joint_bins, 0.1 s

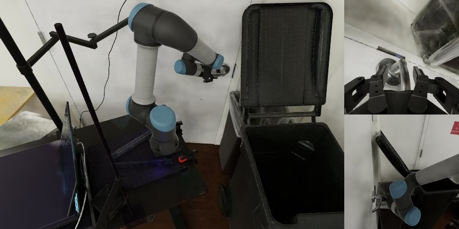R joints -152 -77 119 -14 112 -108, 456 292 150, 89 6 -44, -35 -52 -78, 45. Camera -208 -623 1014, 25 61 -75, 93 -38 0

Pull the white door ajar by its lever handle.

129 129 125 135 129 122 135
